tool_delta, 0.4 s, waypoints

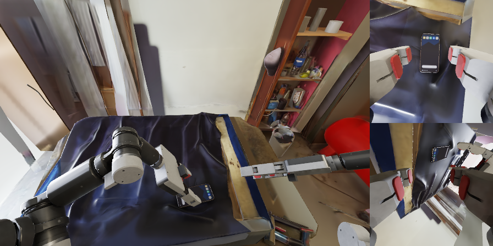R 276 606 365, -74 62 24, -67 -69 -28, 106. L 33 662 330, 43 89 14, 25 2 -97, 106. Base. Camera 986, 0 66 75, 100 -1 0

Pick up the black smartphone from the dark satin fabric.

R501501500500500500500 L501500500500500500499 B507503500
